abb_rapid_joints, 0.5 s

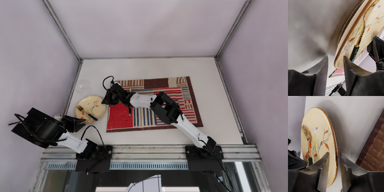R joints 57 150 113 8 -10 55, 319 292 32, 32 82 -48, 30 -57 -77, 17. L joints 65 94 36 -35 42 -3, 178 413 25, 61 -33 -72, 70 -22 68, 25. Camera -124 2 860, 51 3 -86, 0 -100 -3
T_ROB_R: MoveAbsJ [57.0,150.3,112.5,8.4,-10.2,55.4], vmax, fine, tool0;
T_ROB_R: g_MoveTo 17.2;
T_ROB_L: MoveAbsJ [64.6,94.5,35.9,-34.7,42.3,-3.0], vmax, fine, tool0;
T_ROB_L: g_MoveTo 24.6;

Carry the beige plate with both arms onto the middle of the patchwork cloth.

T_ROB_R: MoveAbsJ [57.0,150.2,113.8,7.6,-10.2,55.6], vmax, fine, tool0;
T_ROB_R: g_MoveTo 16.6;
T_ROB_L: MoveAbsJ [64.0,95.7,37.8,-36.1,42.3,-1.7], vmax, fine, tool0;
T_ROB_L: g_MoveTo 23.9;
